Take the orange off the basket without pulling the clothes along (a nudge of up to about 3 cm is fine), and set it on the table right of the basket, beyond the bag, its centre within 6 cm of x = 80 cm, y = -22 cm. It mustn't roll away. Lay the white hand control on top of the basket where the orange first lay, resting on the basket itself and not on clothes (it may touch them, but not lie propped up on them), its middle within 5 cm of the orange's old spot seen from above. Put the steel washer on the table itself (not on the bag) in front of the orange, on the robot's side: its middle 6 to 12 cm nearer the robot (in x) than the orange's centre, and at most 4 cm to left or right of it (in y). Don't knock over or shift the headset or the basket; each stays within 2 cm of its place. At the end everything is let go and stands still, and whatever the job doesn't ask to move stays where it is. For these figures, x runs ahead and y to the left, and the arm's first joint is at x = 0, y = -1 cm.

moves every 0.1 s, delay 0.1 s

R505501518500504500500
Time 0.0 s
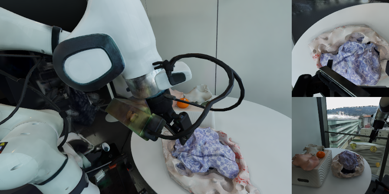C523 R507568316518598513437502578089e380473293

R509501537500507499500
R515502558501511499500
R520503572501513498500
R523504577502515498500
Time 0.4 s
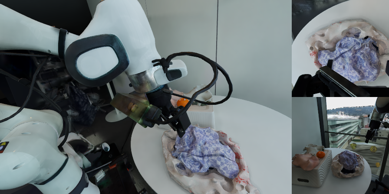C523 R509568326520597511442502581089e383471295

R526503578502516498500
R528502577502516499500
R529502577502517499500
R529502578502517499500
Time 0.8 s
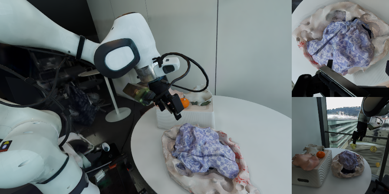C523 R514569348523597509454503589089e393467302

R529503580502517499500
R529503581503516499500
R530503581503516498500
R531505579502516498500
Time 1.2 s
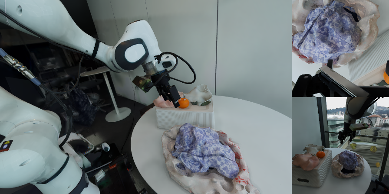C523 R519569370526596507468502595089e406465312

R531506579501516498500
R531510579501516498500
R531512579501516498500
R530516577501516499500
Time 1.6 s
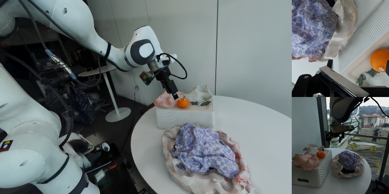C523 R526571393529596505483501598089e420466322

R529518575500517499500
R526517565499515499500
R524515557499513499500
R518509538499509500500
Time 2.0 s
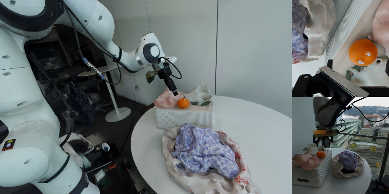C523 R531576413530595502497499600089e434470332

R514503521499506500500
R510498508499504499500
R507495502498503499500
R505494499498502499500
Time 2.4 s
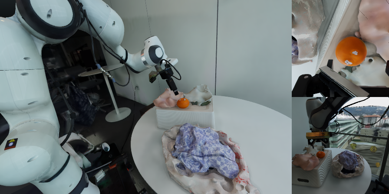C523 R535579421530595501502498600089e441474338

R504494499
R502496500
hold
hold
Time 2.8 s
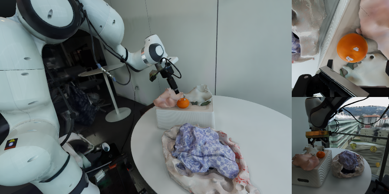C523 R536577420530595499503500600089e441474338

hold
hold
hold
hold
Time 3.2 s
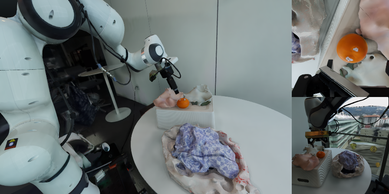C523 R536578421530595499503500600089e442475338

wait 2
R505511499
R509522499
R513534499
R518541500
R520544502
R521544503
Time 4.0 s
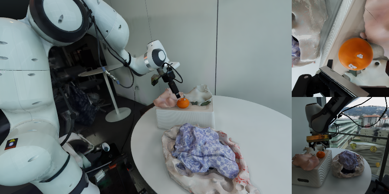C523 R537586419529596497503502600089e445477340

R519539504503500498500
R517534504503500498500
R514525504502500498500
R512518504
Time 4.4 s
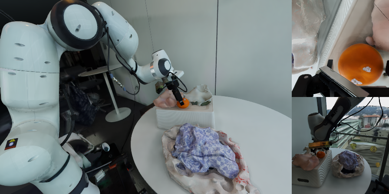C523 R541598419529596497504502600089e451482344

R509510505
R507504505503499498500
R505501504503499498500
R505499503502499498500
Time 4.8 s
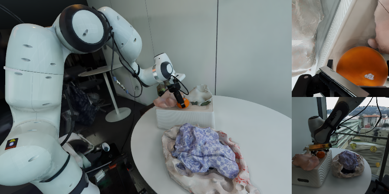C523 R543602420529596497504502600089e454484345

R504499502
R504499502
R503500501
hold
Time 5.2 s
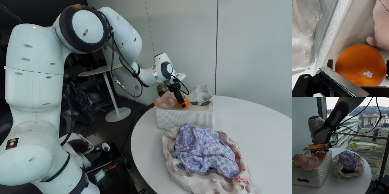C523 R544602420530595498503501600089e454484345

R500501499501500500460
R499501499501500500460
R498501499500500500460
R497501498500500501460
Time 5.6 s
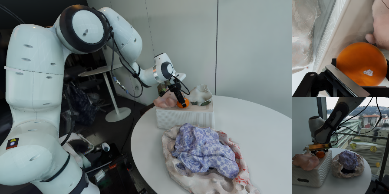C523 R545602421531595499503500600076e454484345

R497502498500500501460
R497502498500500501460
R497502498500500501460
R497502498
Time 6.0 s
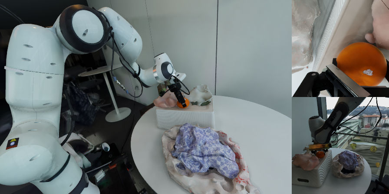C523 R545602421531595499503500600075e453484345

R497502498
R497502498
R497502498
R497502498
R497502498
R497502498
R497502498
R497502498
R497502498
R497502498
R497502498
R499483497
R501463496
R512448486500497501490
R523436476499494501490
R538446462499489501490
R548462453499486501490
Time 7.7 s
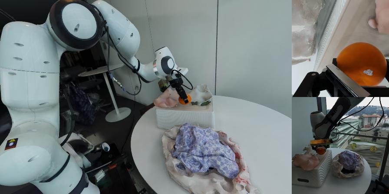C523 R549592417532595500500499600075e452481342

R553479449499483501490
R556490450500482502490
R558493455501481501490
R561494460502481501490
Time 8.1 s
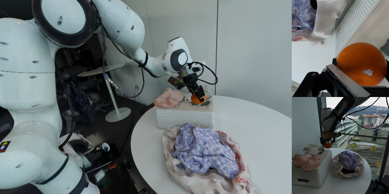C523 R563586398531595502486502599075e453480335

R563495463502481500490
R565495464503481500490
R567496464503480500490
R568497463503480500490
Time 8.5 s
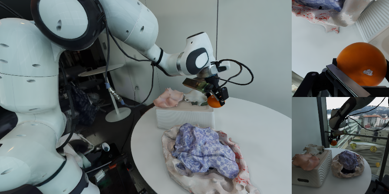C523 R579587382529595507469503595075e460483329

R567506464503480500490
R564514464503480501490
R560527468503480502490
R558536470503481502490
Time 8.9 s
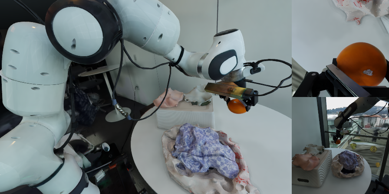C523 R595590367528595512452503587075e470491323

R556543472504481501490
R556546473504481501490
R552550476504483501490
R548554478504485500490
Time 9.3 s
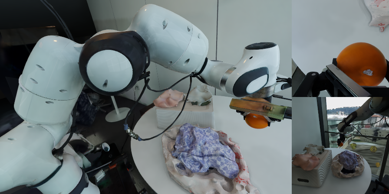C523 R608605355524596516437503577075e482506317

R538560488505489500490
R529565495505493500490
R521560501505496500490
R518553504504498499490
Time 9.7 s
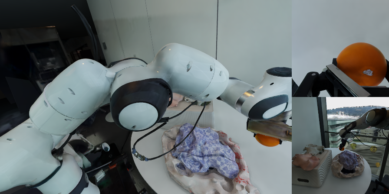C523 R614626349520596519429501570075e489525316

R517536505504499498490
R518522505503499497490
R517506504503499496490
R516497503503499496490
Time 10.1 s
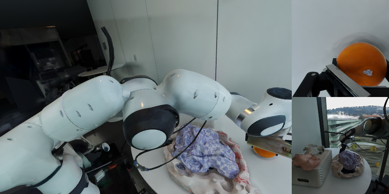C523 R615641350519596520428499570075e492538316

R513496502502500497490
R512496501502500498490
R511496501502500498490
R510496501502500498490
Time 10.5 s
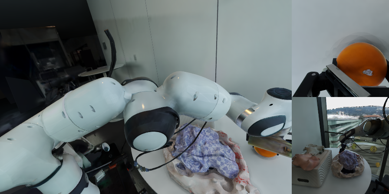C523 R616641350520596520428500569075e492539317

R509496500502500498514
R506496500501500499514
R504496500501500499514
R502497501501500500508
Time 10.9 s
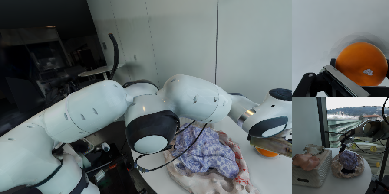C523 R618641350521595522428500570085e492542317

R500498501
hold
R497500500
R497500500
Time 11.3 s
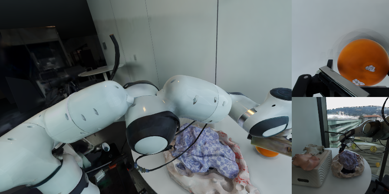C523 R619640350522595522428500570089e492542317

R497500500
R498500500
hold
hold
hold
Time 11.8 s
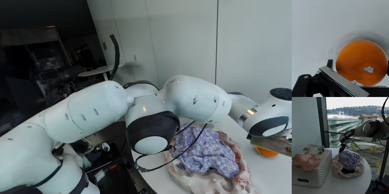C523 R619640351521595522428500569089e492542317

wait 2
R495481495
R491464491
R484443489499498501500
R476428489497496501500
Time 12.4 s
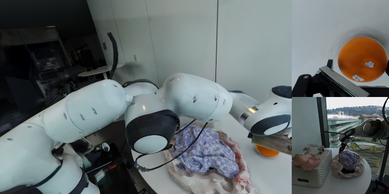C523 R620636350522595523428500570089e492539317

R467421494495493503500
R459420499494491504500
R454423503493489505500
R451427504492488505500
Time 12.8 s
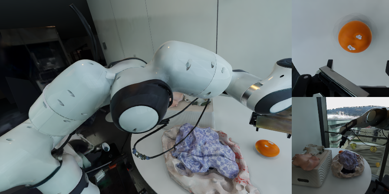C523 R617613350521595522424502565089e488522315

R443437504491487505495
R435445503490487504495
R424461502490487504494
R415473500490488503500
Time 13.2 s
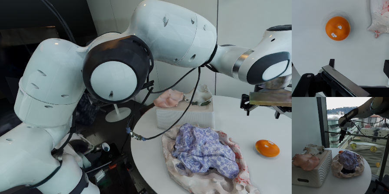C523 R605593355515597519416502554083e481504315

R408482498490488503500
R405486496490488502500
R405487495490488501500
R406486495490489500500
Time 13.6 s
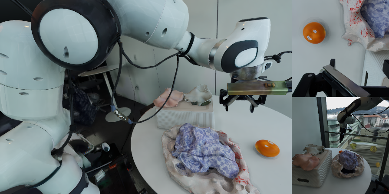C523 R584587360507599514409501542082e468489316

R408486496491489499500
R410485496491489498500
R412485496492489498494
R413485497492489498494
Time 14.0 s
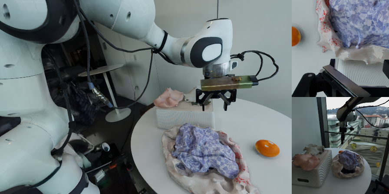C523 R559583363502600507404500529081e452476318

R414486497493489498495
R414486498493489498500
R414490499493489498500
R414493499493488498500
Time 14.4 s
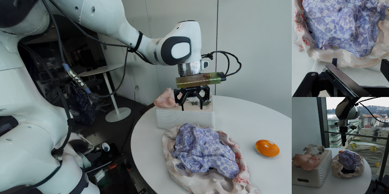C523 R536580368500600501401500516075e434469321

R416503502495487498500
R419511504496486499500
R423520506498486499495
R428525508499486498495
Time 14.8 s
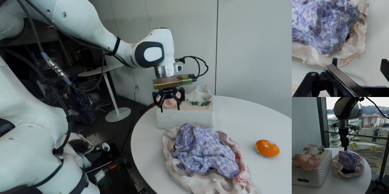C523 R512581373497600497400497501075e417465323

R432528510500485498495
R434529511501485497500
R436529512501485497500
R437529512502485497500
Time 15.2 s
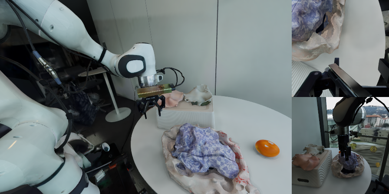C523 R490589380493600496401493485069e408465323

R438529512502485497500
R439529513502485497500
R440529513502485496495
R440529514502485497495
